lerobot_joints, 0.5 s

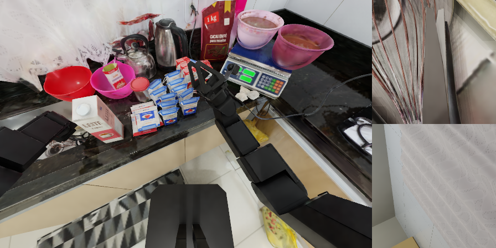R joints -18 6 27 -82 -96 51 20, 531 -3 283, 28 62 73, 79 28 -54, 60. L joints 30 -47 -40 47 95 52 -24, 494 632 -87, 10 44 -89, 94 -34 -6, 16. Torso joints 13. Base. Camera 218 25 503, 50 0 -87, -1 -100 0
{"right_j1.pos": -18.2, "right_j2.pos": 6.4, "right_j3.pos": 26.9, "right_j4.pos": -82.3, "right_j5.pos": -95.6, "right_j6.pos": 50.9, "right_j7.pos": 19.6, "right_grip.pos": 60, "left_j1.pos": 29.6, "left_j2.pos": -47.4, "left_j3.pos": -40.4, "left_j4.pos": 46.9, "left_j5.pos": 94.6, "left_j6.pos": 52.5, "left_j7.pos": -23.8, "left_grip.pos": 16, "t1.pos": 12.8, "forward.pos": 0.0, "left.pos": 0.0, "turn_left.pos": 0.0}

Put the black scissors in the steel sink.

{"right_j1.pos": -18.2, "right_j2.pos": 6.4, "right_j3.pos": 26.9, "right_j4.pos": -82.3, "right_j5.pos": -95.6, "right_j6.pos": 50.9, "right_j7.pos": 19.6, "right_grip.pos": 60, "left_j1.pos": 31.0, "left_j2.pos": -41.5, "left_j3.pos": -40.2, "left_j4.pos": 31.8, "left_j5.pos": 94.4, "left_j6.pos": 43.9, "left_j7.pos": -21.5, "left_grip.pos": 0, "t1.pos": 12.8, "forward.pos": 0.0, "left.pos": 0.0, "turn_left.pos": 0.0}
